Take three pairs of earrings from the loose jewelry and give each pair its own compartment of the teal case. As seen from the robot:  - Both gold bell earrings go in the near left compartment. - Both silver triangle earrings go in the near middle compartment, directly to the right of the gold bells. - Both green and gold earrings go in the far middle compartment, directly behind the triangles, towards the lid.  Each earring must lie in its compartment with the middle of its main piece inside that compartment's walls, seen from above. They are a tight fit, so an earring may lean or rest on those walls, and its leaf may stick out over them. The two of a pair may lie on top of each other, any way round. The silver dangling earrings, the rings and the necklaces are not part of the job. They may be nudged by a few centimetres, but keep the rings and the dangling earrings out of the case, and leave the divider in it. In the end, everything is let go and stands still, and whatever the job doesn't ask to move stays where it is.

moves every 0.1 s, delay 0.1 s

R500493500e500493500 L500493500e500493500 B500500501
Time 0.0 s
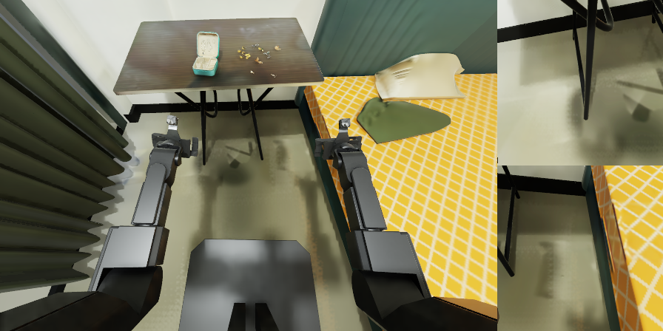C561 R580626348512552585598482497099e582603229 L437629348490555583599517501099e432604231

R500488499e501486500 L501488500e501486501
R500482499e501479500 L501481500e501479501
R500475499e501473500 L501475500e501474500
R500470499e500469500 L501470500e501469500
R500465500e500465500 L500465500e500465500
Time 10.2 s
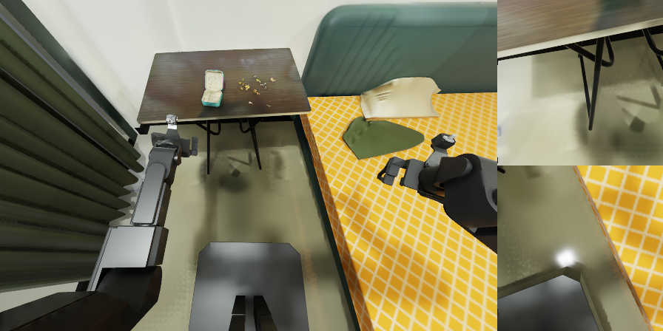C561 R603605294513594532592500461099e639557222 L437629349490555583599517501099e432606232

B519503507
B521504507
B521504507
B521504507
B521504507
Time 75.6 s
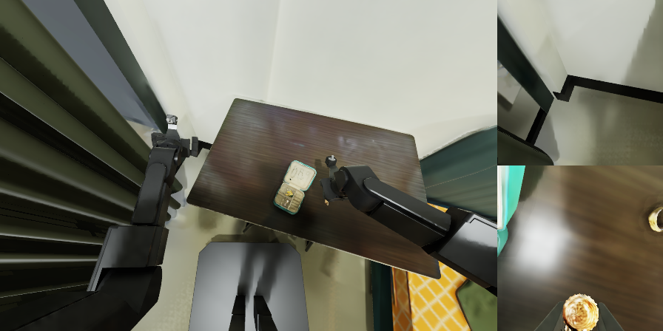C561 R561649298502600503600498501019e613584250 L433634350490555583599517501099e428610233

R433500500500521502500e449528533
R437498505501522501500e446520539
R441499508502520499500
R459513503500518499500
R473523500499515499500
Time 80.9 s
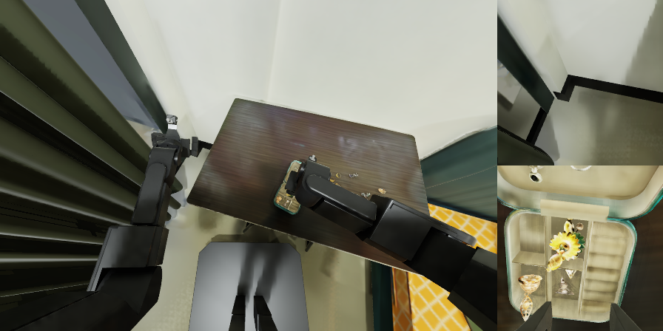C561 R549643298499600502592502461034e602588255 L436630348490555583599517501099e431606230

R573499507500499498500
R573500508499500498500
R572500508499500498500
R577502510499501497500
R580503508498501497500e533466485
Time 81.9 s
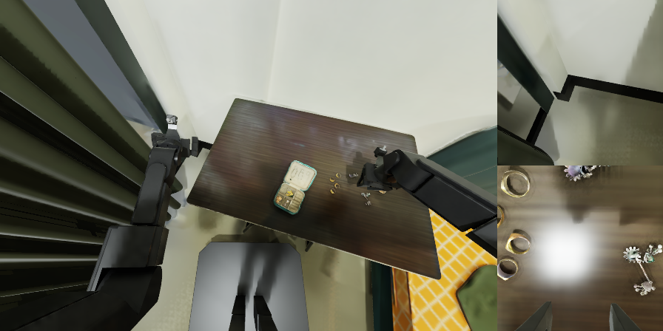C561 R611644306497600500597503474034e632564240 L436630348490555583599517501099e431606230

R582501512500502497500
R563515507499504497500
R543528502499505497500
R519528500498503498500
R501525499498502500500
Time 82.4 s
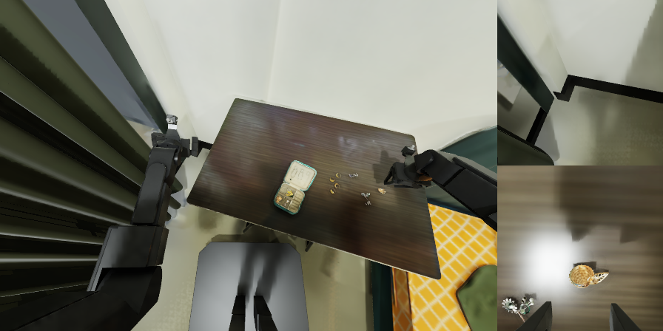C561 R637651309500600501596500473034e634560242 L436630348490555583599517501099e431606230

R496514501
R501505502
R501502502
R500501503
R499501502
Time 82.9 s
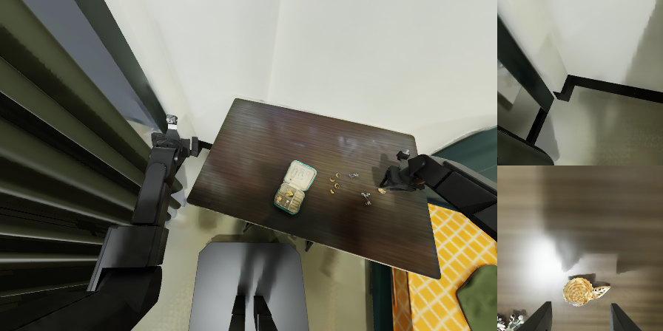C561 R636654309499600501596501473034e632562243 L436630348490555583599517501099e431606230

R499501502
R498502502
R498501501
hold
hold
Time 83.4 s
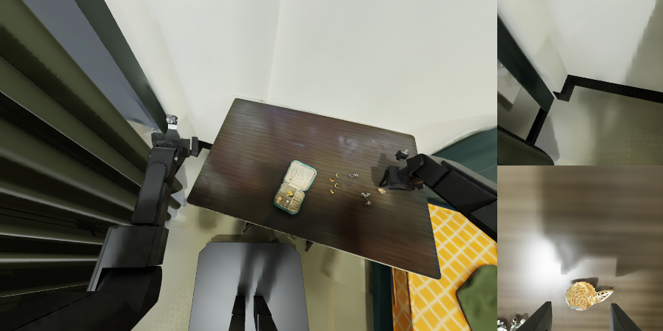C561 R635654309499600501596501473034e632563244 L436630348490555583599517501099e431606230

hold
R500502499500493500500
R499504498500486500500
R502506496499492499500
R505506497
R504507499
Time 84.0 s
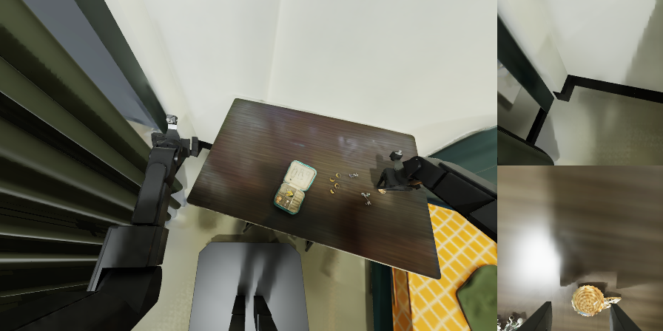C561 R635657309500600500599500485034e631563245 L436630348490555583599517501099e431606230

R500508500
R499507500
R500505500
R501502500500500500495
R500501499500500500495
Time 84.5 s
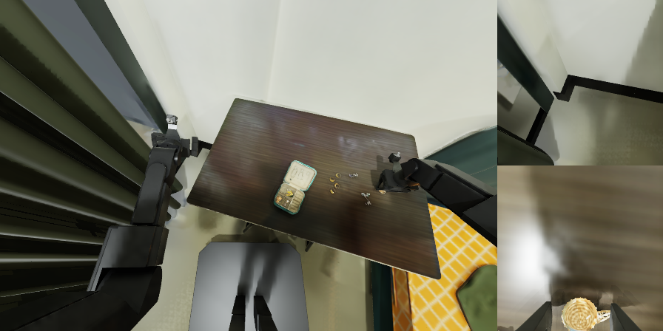C561 R635659309500600500599501484033e630564246 L436630348490555583599517501099e431606230

R499500499500500500495
R499500499500500500495
R499500499500500500495
R499500499500500500495
R499500499500500500495
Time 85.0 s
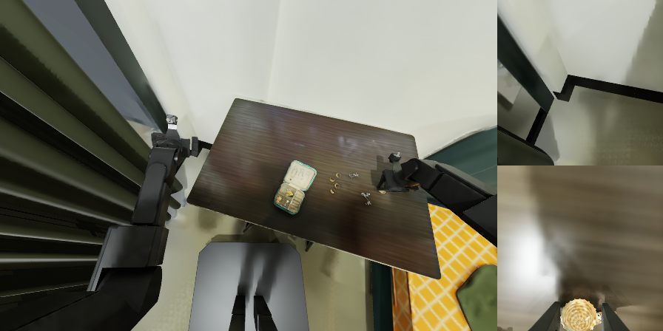C561 R635660309500600501599500484023e630564246 L436630348490555583599517501099e431606230

R498500499500500500495
R499500500500500500495
R499499501500499501495
R499499500500500501495
R500500499500500500509
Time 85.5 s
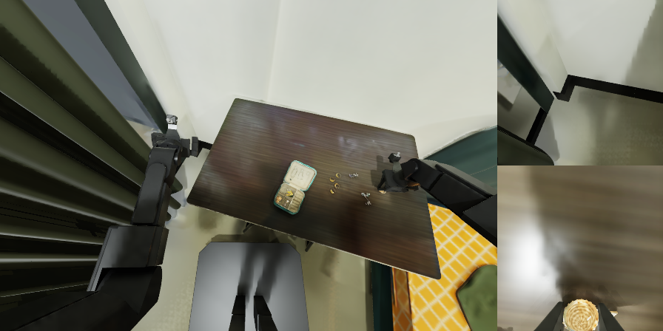C561 R635660309499600501599501485019e630564246 L436630348490555583599517501099e431606230

hold
hold
hold
R500490500
R500481500
R493467499501501500500
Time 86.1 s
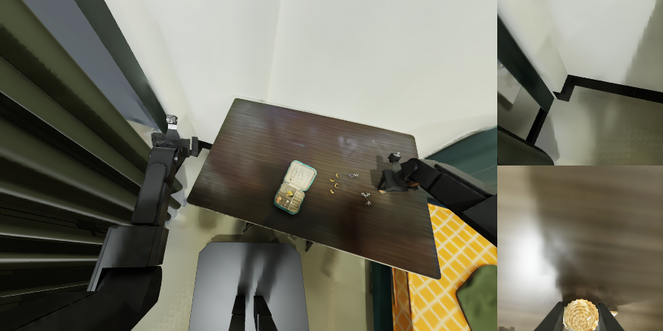C561 R632658309498600500599502485020e631563245 L436630348490555583599517501099e431606230

R494455494502503498500
R475459489503502498500
R453470486504502500500
R434486482503500502500
R431492481503500502500
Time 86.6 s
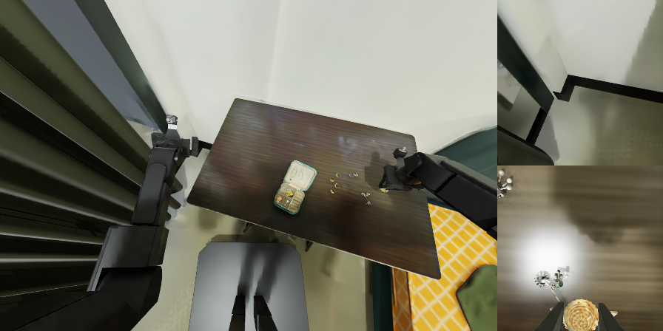C561 R620645303503600502597498474020e634561238 L436630348490555583599517501099e431606230

R430495483503500502500
R426498481503500503500
R427499479502500502500
R429499477502501502500
R428499479502501503500
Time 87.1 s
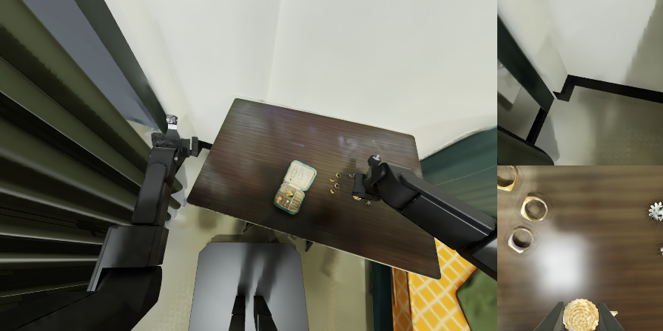C561 R591644296506600507594497466020e627572237 L436630348490555583599517501099e431606230

R429499478501501503500
R429499485501501502500
R429497493502501502500
R430494510504501502500e453528533
R433495517503501502500e450523537
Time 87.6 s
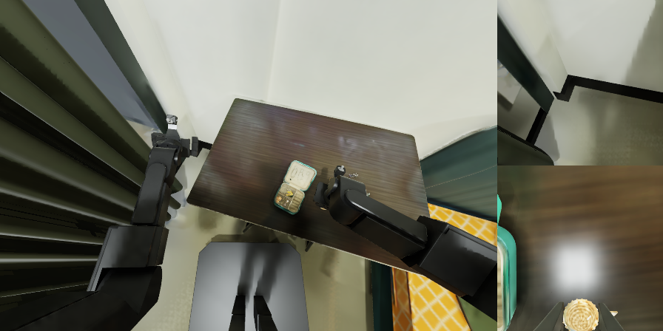C561 R558644290506599510592499460020e609586246 L436630348490555583599517501099e431606230

R438501521502503501500
R447504526502504498500
R464513520501504498500
R476523513500503498500
R496525502498504498500
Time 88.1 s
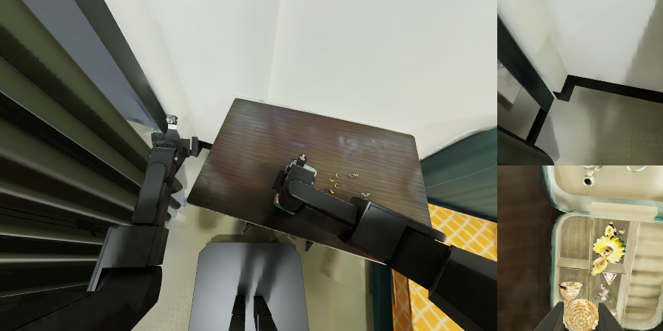C561 R533646301505599515590502457020e588595258 L436630348490555583599517501099e431606230

R504522496497503499500
R507513495
R504506496
R501502498
R501502499
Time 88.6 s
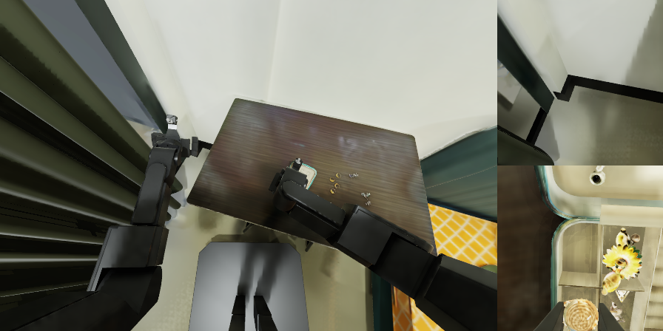C561 R533651300506599513589501455020e584598254 L436630348490555583599517501099e431606230

R502502499
R502502498
R502501498
R501501498
hold
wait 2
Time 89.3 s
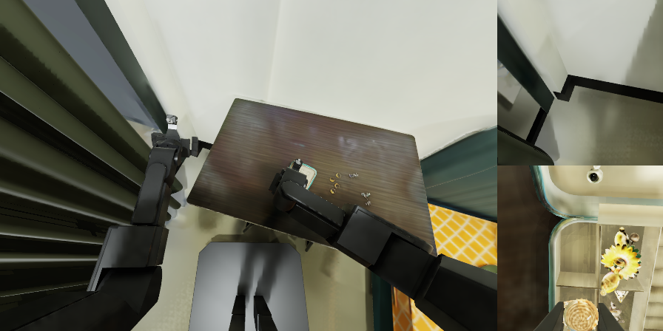C561 R533652300506599512589500454020e584598254 L436630348490555583599517501099e431606230

hold
R500499502
R498499503
R498499503
R498498503
R499498503e496502497
R499498503e497502497
hold
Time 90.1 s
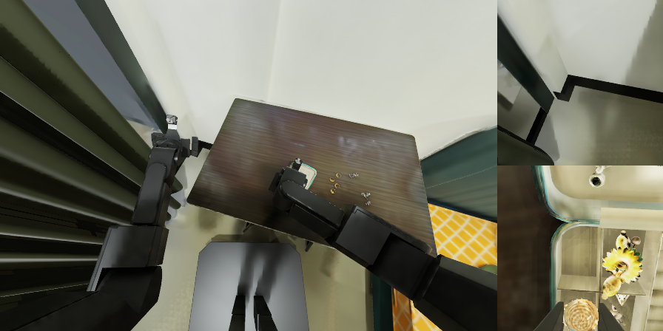C561 R533652301506599513589500454020e583599254 L436630348490555583599517501099e431606230

hold
hold
hold
hold
hold
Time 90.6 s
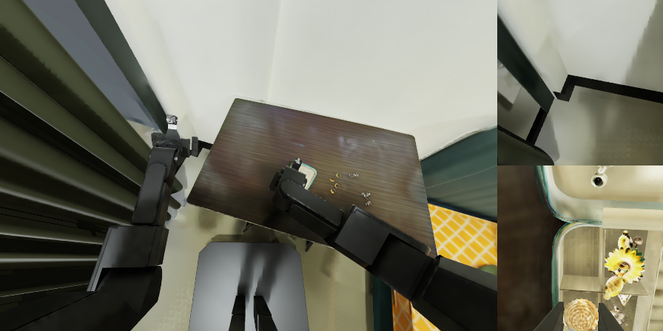C561 R533652301506599512589501454020e583599254 L436630348490555583599517501099e431606230

R500499500500500500514
R500499500500500500507
hold
hold
hold
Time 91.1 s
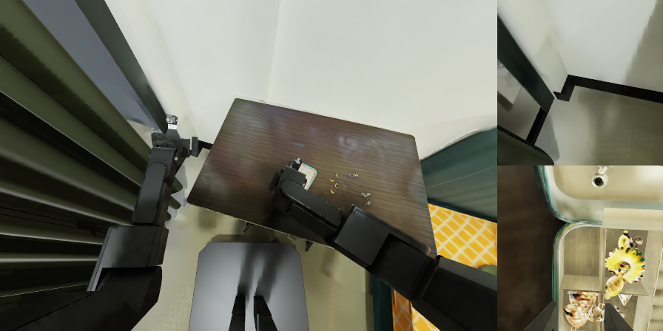C561 R533652301506599512589501454027e583599254 L436630348490555583599517501099e431606230

hold
R501490499501500500519
R502481499501499499518
R509470496508493497512
R521461499515488495500
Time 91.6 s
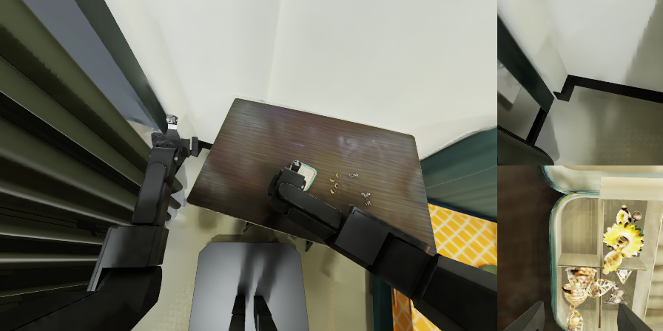C561 R532648298507599514590500456044e585598254 L436630348490555583599517501099e431606230

R524471494515487495500
R517482493514487495500
R506491493507492498500
R504498491500496500500
R506496500
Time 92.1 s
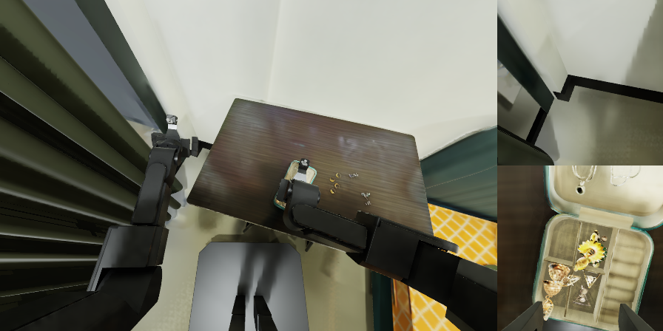C561 R537640296510594532595501470044e593595253 L436630348490555583599517501099e431606230

R507496500
R507496500
R507497499
R505497500
R502498500
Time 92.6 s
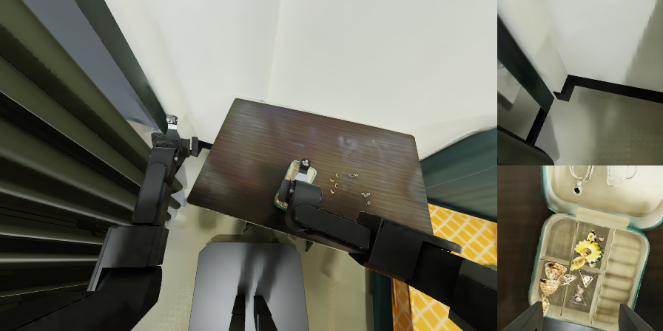C561 R539640296510594533596500471044e594594253 L436630348490555583599517501099e431606230

R501498501
hold
hold
hold
hold
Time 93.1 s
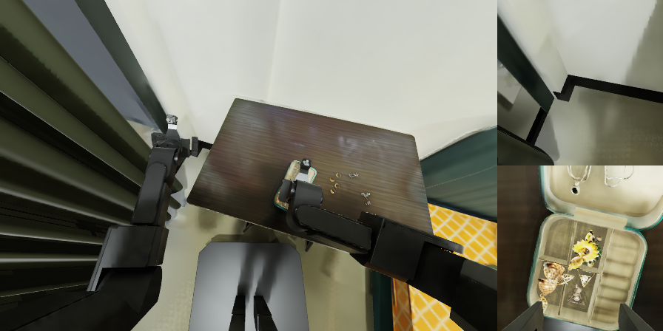C561 R539640296510594533596501471044e594594253 L436630348490555583599517501099e431606230

hold
hold
hold
hold
hold
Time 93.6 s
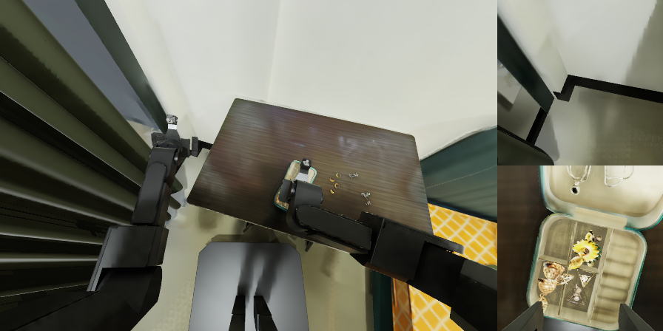C561 R539640296510594533596500471044e595594253 L436630348490555583599517501099e431606230

hold
hold
hold
hold
hold
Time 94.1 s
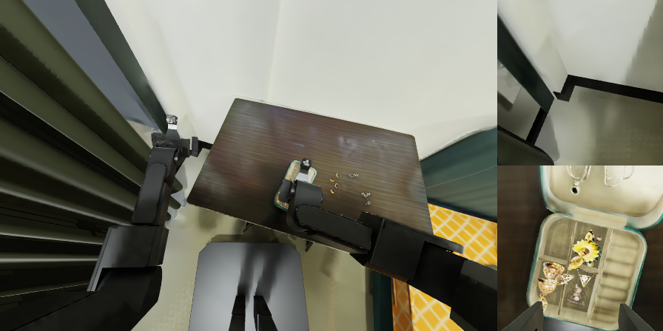C561 R539640296510594533596501471044e595594253 L436630348490555583599517501099e431606230

done
